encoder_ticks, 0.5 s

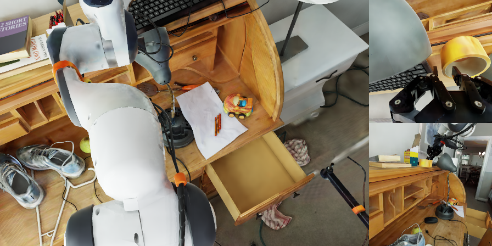R joints -25 11 19 -94 -3 137 0, 749 -91 616, 53 -4 -84, 10 100 1, 36. Camera 32 -61 1311, 46 -16 -87, -33 -94 0
1764,2168,2269,983,2010,3608,2048,36

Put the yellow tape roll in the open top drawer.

1765,2163,2269,951,2001,3639,2056,36
